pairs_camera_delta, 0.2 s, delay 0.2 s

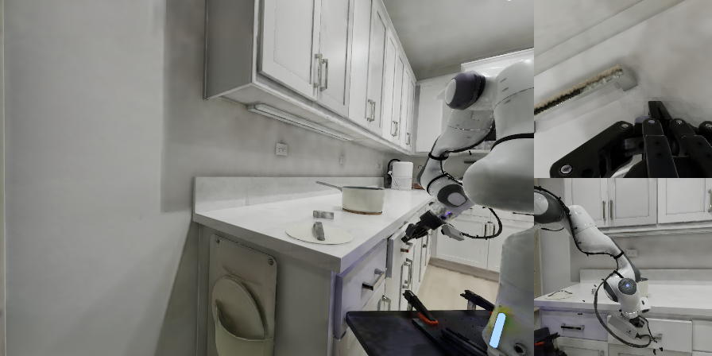R 632 282 982, -52 73 44, -83 -32 -46, 0. Camera 192, 4 -100 -4

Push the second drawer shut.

position x=-16 y=+7 z=+21 rotation rx=-0.1 ry=+0.8 rz=+0.1
